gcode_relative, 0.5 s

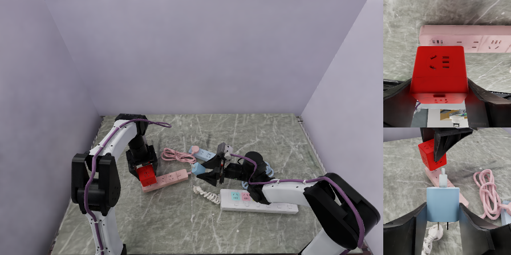R 300 26 152, 24 97 -4, 97 -24 -3, 42. L 316 243 100, -13 -7 -99, 34 -94 2, 60. Camera -74 60 823, 66 0 -75, 0 -100 0

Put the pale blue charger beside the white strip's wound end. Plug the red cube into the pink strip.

T1 G91 G1 X-0.1 Y0.1 Z-1.4 A-0.1 B0.0 C-0.3 S0.0
T2 G91 G1 X17.6 Y-47.1 Z-0.1 A0.4 B-0.7 C0.0 S18.7
